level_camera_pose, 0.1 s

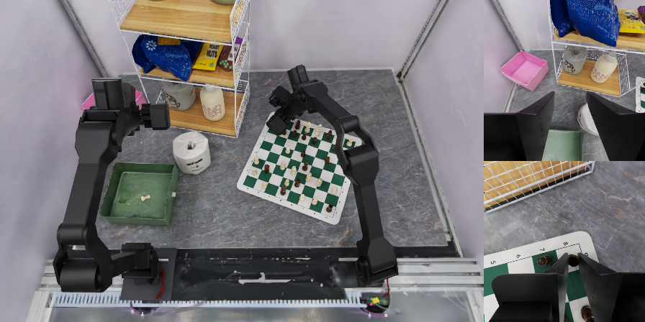R 103 915 697, -39 87 31, 60 -1 80, 10. L -288 660 529, -1 64 76, 100 0 1, 39. Camera 946, -3 87 50, 100 3 0
R526729424461587531560499580010 L428665382499564576600500501039

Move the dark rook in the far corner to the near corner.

R526727424461587531560499580005 L428665382499565576600500501040
